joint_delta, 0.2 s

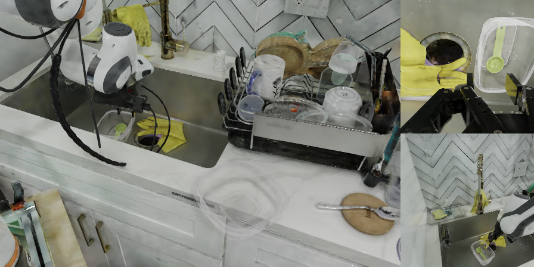R joints 12 25 30 -131 0 166 -13, 419 420 -91, 4 31 -95, -76 62 17, 45. Camera 166 -468 562, 40 65 -64, 85 -52 0

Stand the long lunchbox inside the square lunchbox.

R501509497510498496500501
